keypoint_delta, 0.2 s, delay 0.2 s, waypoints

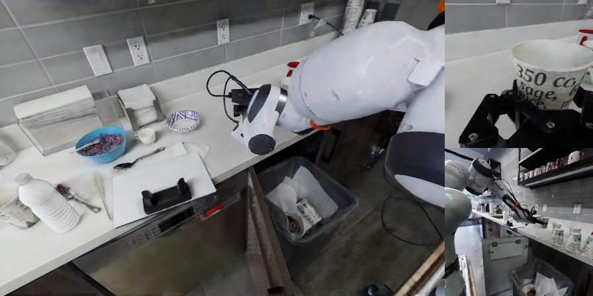R 90 432 750, 3 20 98, 100 -1 -3, 74. Camera 538, -4 66 75, 100 6 0

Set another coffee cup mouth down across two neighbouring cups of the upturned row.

R590439515493502497502503500
